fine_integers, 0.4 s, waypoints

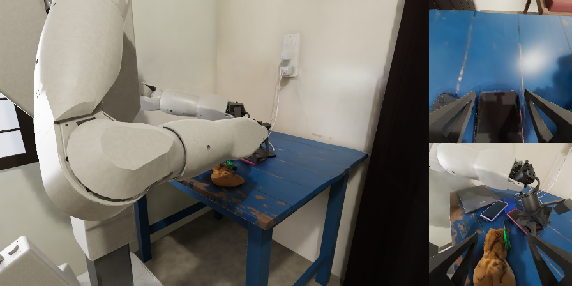R 391 -238 151, 50 81 -32, 85 -53 0, 89. L 569 -237 33, 2 -66 -75, -100 -5 1, 89. Camera -229 -824 411, 64 70 -31, 74 -68 0
39072,-23750,15130,-19001,-10587,-13596,8851,56900,-23738,3296,18585,-17532,6827,8903

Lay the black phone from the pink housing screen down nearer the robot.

39175,-24014,15084,-19036,-10632,-13651,9000,57031,-23482,2815,18503,-17660,6842,9000
